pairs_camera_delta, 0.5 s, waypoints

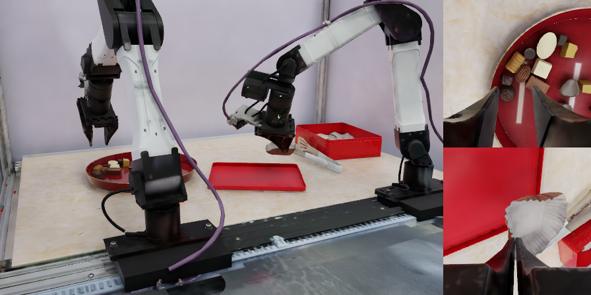R 166 0 1106, -9 72 69, 8 -69 72, 2. L -337 -22 1111, -30 61 73, 88 -12 47, 37. Camera 367, 0 -97 -26

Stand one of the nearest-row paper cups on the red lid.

R: position x=-12 y=+21 z=+4 rotation rx=+0.1 ry=-1.2 rz=+0.6 grip=-2 | L: rotation rx=+0.0 ry=-0.1 rz=-0.4 grip=+1
